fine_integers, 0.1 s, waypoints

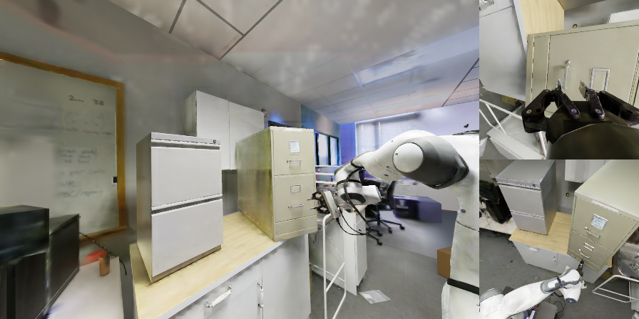R 547 -386 255, 94 -2 -35, 35 -2 94, 46. Camera 49 521 540, 81 -59 2, -59 -81 -3
54738,-38561,25550,14965,14359,10119,4590

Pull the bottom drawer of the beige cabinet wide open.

55140,-39183,26068,14887,14190,9946,4590
